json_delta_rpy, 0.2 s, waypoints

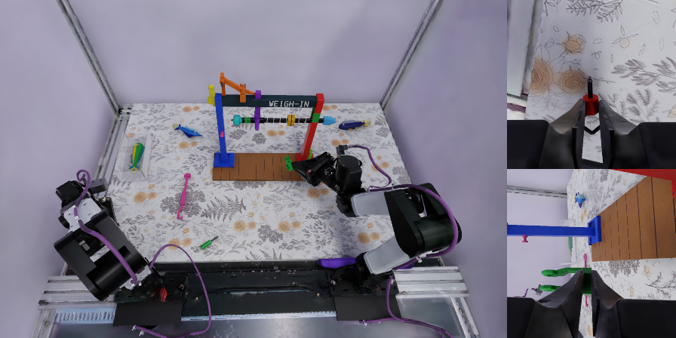R 350 -135 128, 81 53 -25, -7 -34 -94, 10. L 183 456 32, 40 13 -91, 30 -95 -1, 14. Camera -199 42 899, 57 -4 -82, -3 -100 2

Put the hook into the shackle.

{"right": {"position": {"x": -5.0, "y": 30.7, "z": 41.6}, "rotation": {"roll": 1.5, "pitch": 2.1, "yaw": 3.1}, "grip": 0.00}, "left": {"position": {"x": 37.8, "y": -6.8, "z": 29.7}, "rotation": {"roll": 0.7, "pitch": -7.6, "yaw": -2.5}, "grip": 0.00}}
